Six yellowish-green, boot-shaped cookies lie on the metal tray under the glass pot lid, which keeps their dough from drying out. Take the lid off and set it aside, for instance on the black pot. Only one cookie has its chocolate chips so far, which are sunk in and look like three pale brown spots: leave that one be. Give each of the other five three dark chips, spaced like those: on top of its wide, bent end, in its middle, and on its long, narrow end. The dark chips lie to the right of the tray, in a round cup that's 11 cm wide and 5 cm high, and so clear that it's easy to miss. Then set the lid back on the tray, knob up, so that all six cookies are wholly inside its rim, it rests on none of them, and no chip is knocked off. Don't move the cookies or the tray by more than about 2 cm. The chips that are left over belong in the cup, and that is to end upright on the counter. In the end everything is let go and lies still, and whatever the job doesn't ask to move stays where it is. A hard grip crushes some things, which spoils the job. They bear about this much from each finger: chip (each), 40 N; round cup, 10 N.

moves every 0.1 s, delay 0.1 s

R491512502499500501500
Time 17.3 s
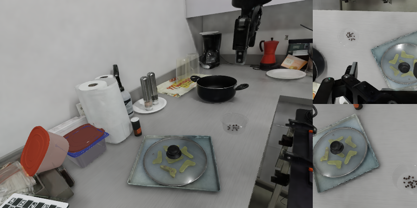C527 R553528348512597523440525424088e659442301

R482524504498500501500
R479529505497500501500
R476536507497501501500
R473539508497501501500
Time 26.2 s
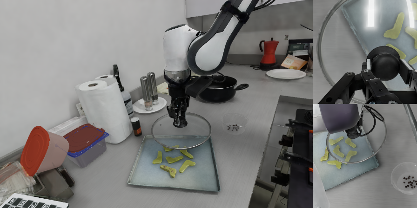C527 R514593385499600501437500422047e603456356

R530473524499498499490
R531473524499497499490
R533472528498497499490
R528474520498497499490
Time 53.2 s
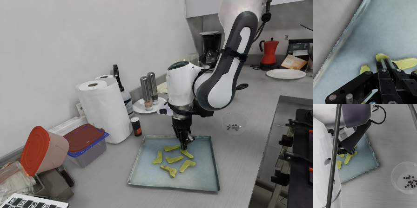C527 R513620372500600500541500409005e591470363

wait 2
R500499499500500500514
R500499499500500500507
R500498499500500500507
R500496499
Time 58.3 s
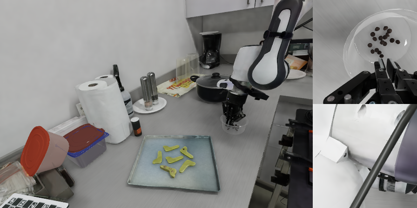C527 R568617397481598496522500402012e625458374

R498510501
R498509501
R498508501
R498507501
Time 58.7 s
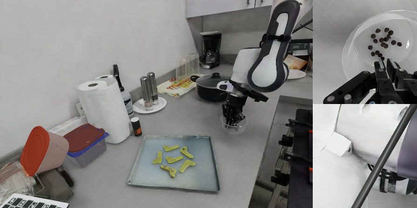C527 R568619397481598496522500402012e623460375

R498506501
R498505501
R499504501
R499503501
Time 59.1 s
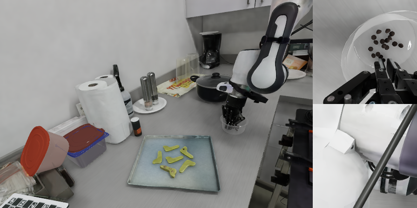C527 R568620397481598496522500402012e623461376

R499502501
R499502500
R499502500
hold
hold
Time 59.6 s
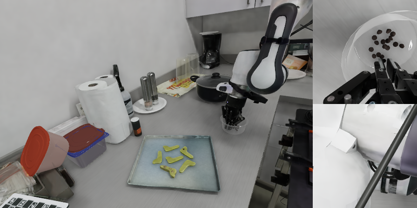C527 R568621398481598496522500402012e623461377

hold
hold
R500501500
R500501500500500500488
R500501500500500500488
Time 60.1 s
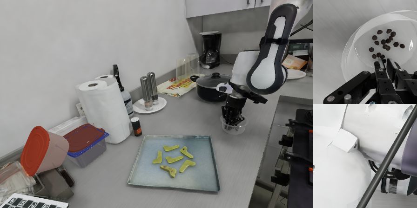C527 R568621398481598496522500402010e622461377

R500501500500500500490
R500501499499501500494
R500501499499501500494
R500501499499500500494
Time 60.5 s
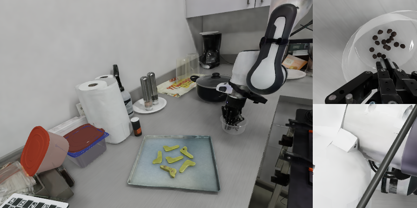C527 R568621398481598496522500402006e623461377

R500499499
R500497499
R502477500
R504458502
R505437501
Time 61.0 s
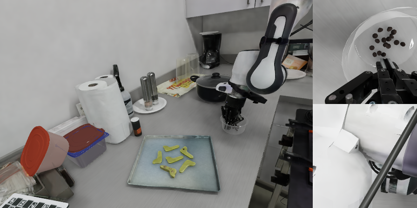C527 R565619398479598495521499402006e626459375

R510422500
R504436489503492494494
R498457477505485491494
R494478471505483491494
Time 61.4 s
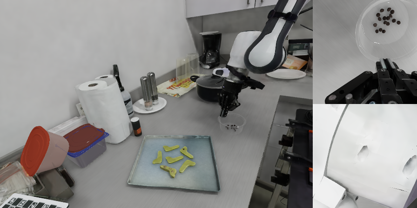C527 R561601398478597494525500403006e634452368

R483490469504482492494
R478497472504482493494
R473500475504482493494
R469502478504483493494
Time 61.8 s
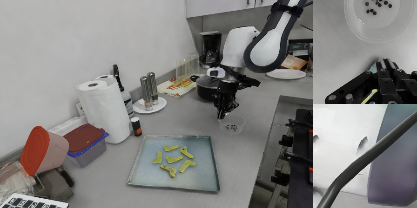C527 R554600389482598494540502408006e629449362

R465503480504483493494
R463505481503483493494
R461506482503483493494
R460507482503483494494
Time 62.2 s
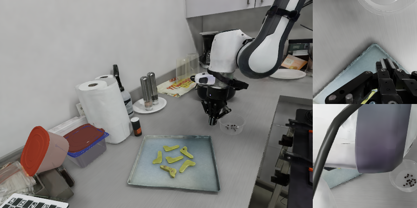C527 R543601381488599495556503417006e621451362

R460508482503483494494
R472506489502488495494
R472506489502488495494
R470506489502487495494
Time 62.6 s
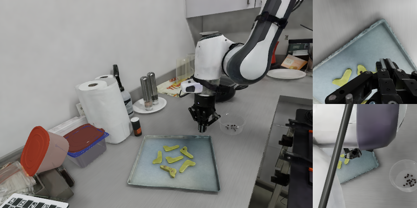C527 R532603374492600496568503427006e613455363

R464507485503485494494
R472505488502488495494
R470510488502487495494
R472514490503487495494
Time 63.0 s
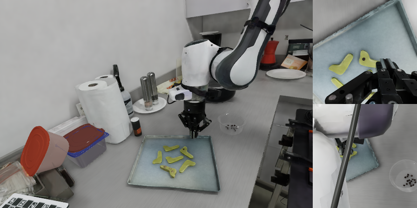C527 R521605369496600497578502438006e606460365

R472517490503487495494
R479514493502490496494
R487516497501494497494
R494516502501496498494
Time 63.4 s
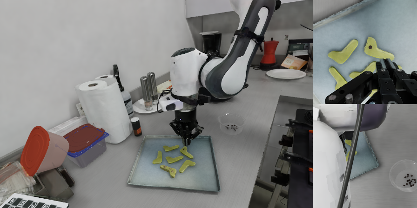C527 R515610365498600499584501445006e600464366

R499517505501498498494
R499515504
R498512502
R496509501
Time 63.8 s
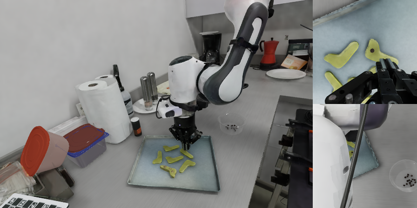C527 R515616366500600499585499447006e596468367

R495507501
R495506501
R495506501
R496504501
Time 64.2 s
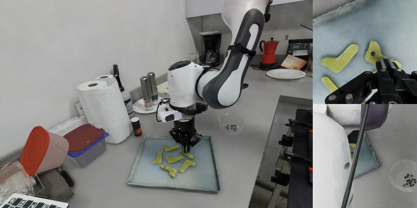C527 R515619366501600499585499447006e595471368

R496502500
R496499500
R496498500
R496498500
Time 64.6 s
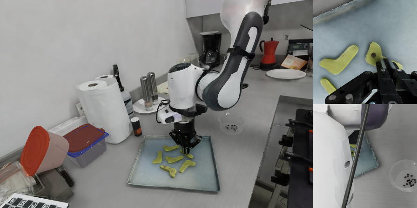C527 R515620366501600499585499447006e594472368

R496498500
R497498500
R498498500
hold
hold
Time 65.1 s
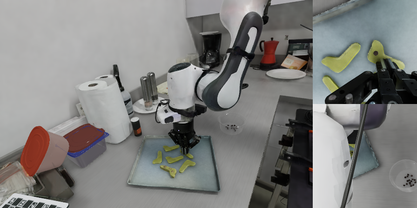C527 R514620366500600500585500447006e594472368

hold
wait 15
R501499500500500500514
R502499500500500500506
R502498500500500500506
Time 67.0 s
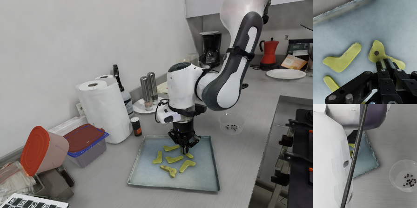C527 R513620366500600500585500447011e594471368

R502497500
R502493499
R502489499
R507472501
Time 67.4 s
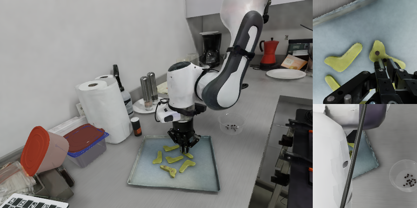C527 R513619366499600500585501447012e594470367

R512457501
R526457507497493498500
R541463513496485497500
R544475514496483497500
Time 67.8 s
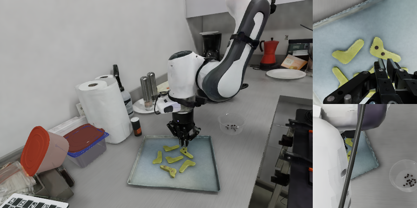C527 R514610367498600500586502448012e599465366

R548485515495482497500
R549491514495482497500
R548493513494481498500
R549492514494481498500
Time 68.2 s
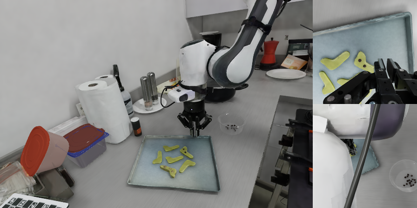C527 R527605373500600496593499463012e610459367

R548491515494480499500
R547490515495480499500
R547489516495480499500
R547489516495480499500
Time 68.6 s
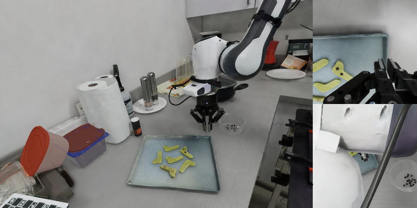C527 R542604379502600491598497481012e620456369

R545489516495480499500
R545489516495480499500
R545489516494480499500
R543488516494480499500
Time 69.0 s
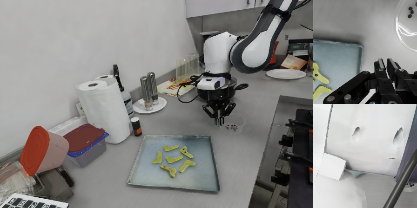C527 R556603384505599487600495499012e629453369

R542489517494479500500
R539489516495480500500
R535490514495482500500
R527491511496485500500
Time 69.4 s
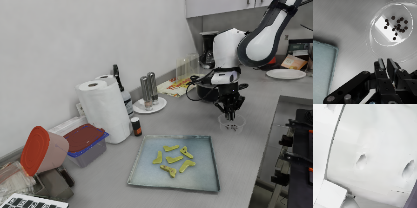C527 R568602389507598484599495514012e635452368

R517497507497489500500
R509502504498491501500
R505506502498493501500
R503508504498494501500
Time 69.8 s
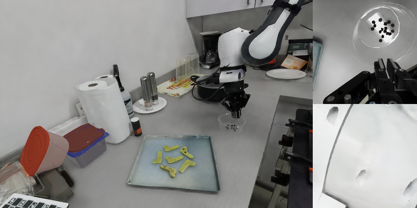C527 R575603391509598483597495523012e638451368

R501509505499494501500
R498510505499494502500
R495510504499494502500
R493510505499495503500
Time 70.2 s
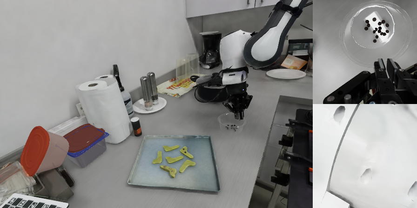C527 R578605391511598483597493525012e638452369

R491509505499496503500
R490506506499496503500
R488504506499497503500
R488502506499497503500
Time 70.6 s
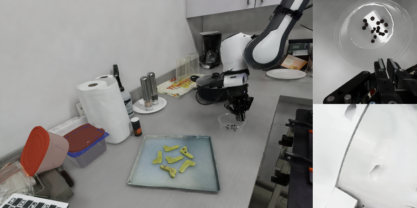C527 R579607391512598482596493526012e638453370

R488502506500497503500
R488502506500497503500
R490502505499497503500
R493502503499498502500
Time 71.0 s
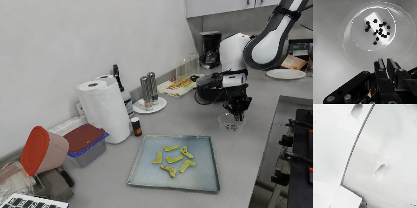C527 R577607392511598482596494527012e638454371

R496501502
hold
hold
R502499500
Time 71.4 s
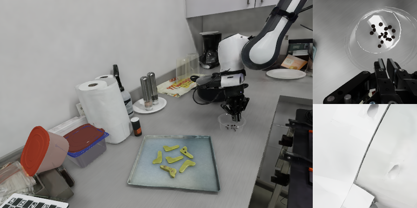C527 R575608392509598481596496528012e639455373

R502499500
R502499500
R502499500
R502499500
R502499500
R502499500
R502499500
R502499500
R502499500
R502499500
R502499500
R502499500
R502499500
R502499500
R502499499
R502500499
hold
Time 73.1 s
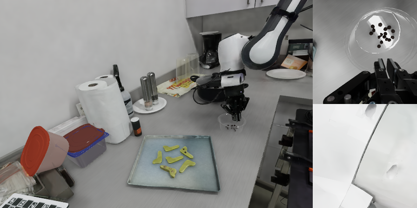C527 R576607393510598482596496529012e639455373

hold
hold
R499509500
R499517500
R497523500
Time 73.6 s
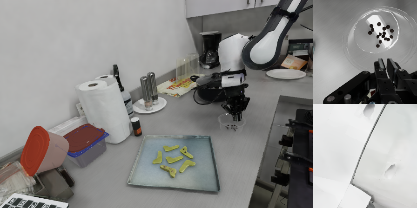C527 R577608393511598482595495529012e638455373

R493526498
R488523498499502503500
R486521499499503504500
R486520499499503504500
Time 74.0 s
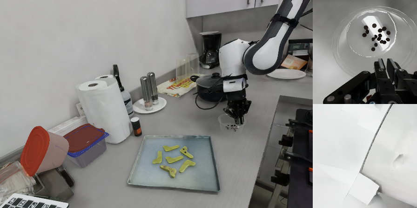C527 R579612393513598483595493531012e637457375

R486517500499503504500
R486516499499503503500
R486515499499503503500
R487515499499502503500
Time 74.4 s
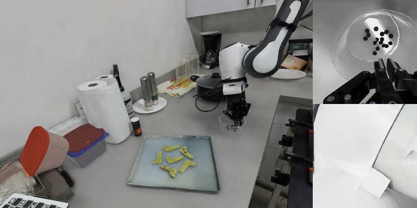C527 R579616393513598483595493530012e636460378

R487515499499502503500
R488515498499502503500
R488514498499503503500
R487513498500503503500
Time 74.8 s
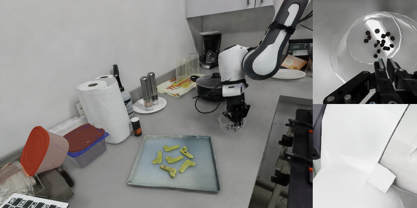C527 R579618393513598482595493530012e636461380

R487512498500503503500
R488511498500502503500
R488510498499502503500
R489509498499502504500
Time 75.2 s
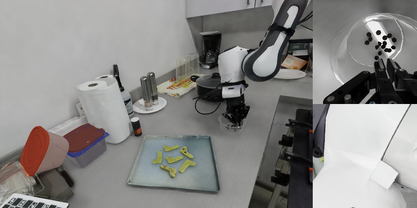C527 R578619393513598483595493530012e635462380

R489509499499502504500
R489509498499502503500
R491508498499502502500
R493506498
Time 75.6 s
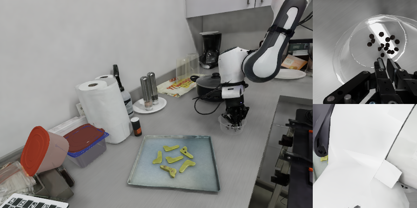C527 R577620393511598482596495529012e635463381

R495503499
R498501500
hold
hold
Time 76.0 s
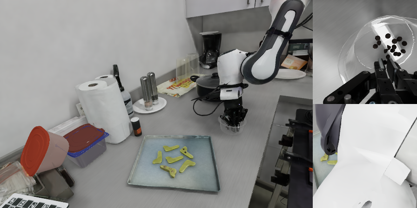C527 R575621392510598481596496528012e635464383

hold
hold
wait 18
R501500499500500500488
R501500499500500500488
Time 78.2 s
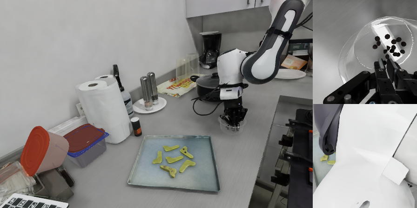C527 R575621393510598482596496528011e635464383

R501500500500500500490
R500500500500500500495
R500500500500500501495
R500500500500500501495
R500498500
R499496500
R499478502
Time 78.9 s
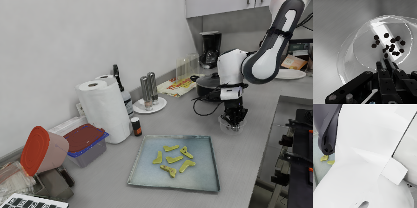C527 R576621392510598482596495528006e635463382

R499460502
R498440501
R500428499
R491442494501502498495
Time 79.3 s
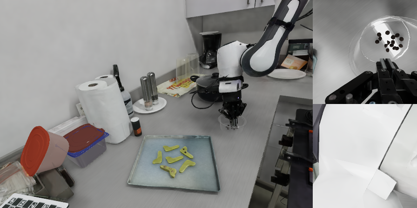C527 R573611393507598482596498527006e637459377

R480461488502505498495
R470478483502507499495
R461490479501510500495
R455497478501511501495
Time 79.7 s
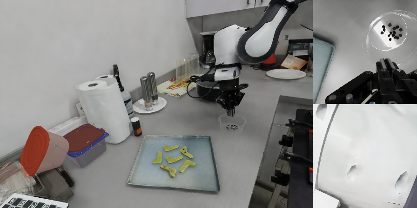C527 R567599391508599486597495523006e636450366

R450500480502512502495
R461501488501509502495
R460504488501509502495
R459506487501510503495
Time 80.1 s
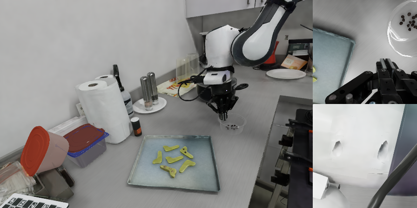C527 R557599384507599490599494514006e629451365

R453509483501511503495
R462508486500509503495
R460510483500509503495
R459511483501510503495
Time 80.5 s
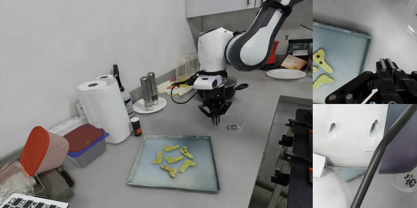C527 R547600379506600493600495505006e623452365

R454512479501511503495
R463510483500508502495
R462511482500508502495
R460512483501509502495
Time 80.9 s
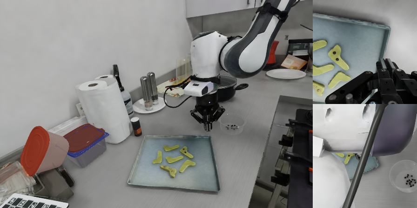C527 R537601372503600496600496496006e616454365

R456514480502511502495
R464512483500508502495
R464518482500508502495
R466523485500508502495
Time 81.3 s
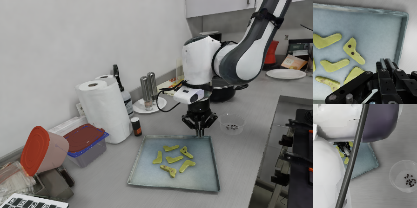C527 R527603366502600499599498488006e609457364

R466527486500509502495
R471526487500507501495
R478528492499505501495
R485529497498504500495
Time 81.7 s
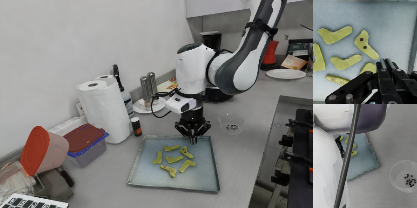C527 R521607362500600502598500483006e603460364

R490529501498503500495
R493528502498502500495
R493525501
R493522499
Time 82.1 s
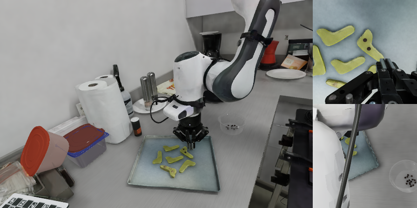C527 R519612362501600502598500481006e599464365

R493521499
R494520499
R494520499
R495518499
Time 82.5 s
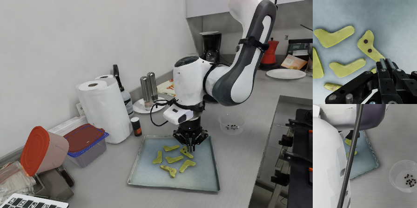C527 R519615362500600502598500481006e598466366

R495515499
R495513500
R495511500
R495511500
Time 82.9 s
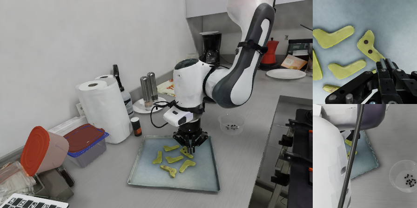C527 R519617362500600502598500481006e597467366

R496510499
R497508499
R498505499
hold
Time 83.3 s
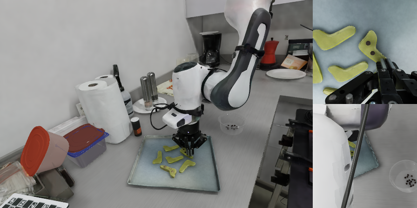C527 R518619362500600500598500480006e596469368

hold
R501498500
R501498500
R501498500
R501498500
R501498500
R501498500
R501498500
R501498500
R501498500
R501498500
R501498500
R501498500
R502498500
R502498500
R502498500
R502499500
R502499500
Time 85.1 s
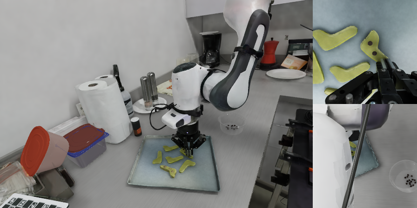C527 R517619362500600500598500480006e595470368

hold
hold
hold
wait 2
R500500500499500500514
